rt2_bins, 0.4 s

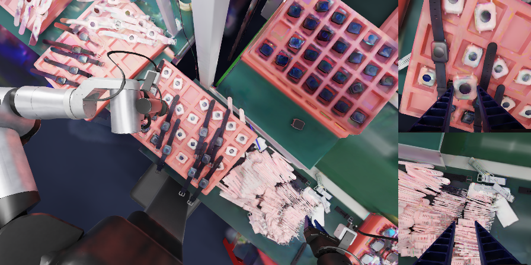R 360 -434 141, 42 8 -90, 20 -98 0, 35. L 326 291 110, 15 6 -99, 40 -91 1, 39. Camera 369 115 801, -3 -2 -100, 63 -78 -1

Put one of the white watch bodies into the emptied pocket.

0 65 65 112 128 133 125 170 86 153 125 127 127 93 189
